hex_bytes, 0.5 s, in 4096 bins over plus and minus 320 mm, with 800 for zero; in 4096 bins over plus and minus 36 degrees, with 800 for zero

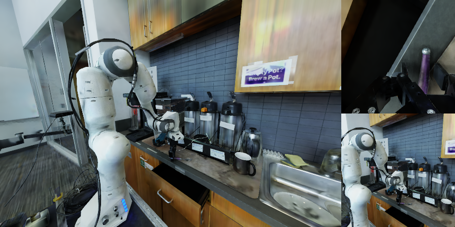R 6 461 699, 0 100 1, 25 -1 97, 44. Camera 625, 0 19 98, 100 2 0

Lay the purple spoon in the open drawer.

80D7F17C87E78047FB7D3
